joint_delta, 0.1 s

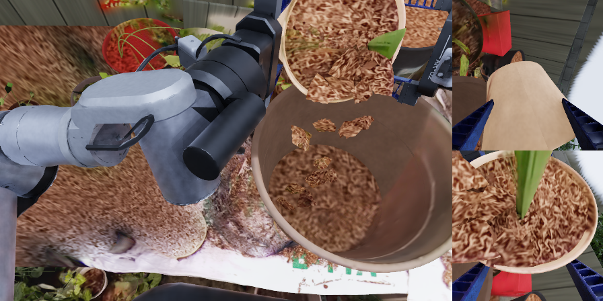R joints -77 -79 49 -67 26 -60 -35, 551 -201 448, 41 87 -25, 56 -3 83, 103. L joints -92 45 -46 -114 35 80 -75, 524 -51 461, 89 -33 -32, 35 4 93, 103. Camera 143 -15 812, 44 6 -90, 13 -99 0

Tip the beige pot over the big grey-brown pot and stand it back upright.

R560513450488444516398500 L507479463473401486491500
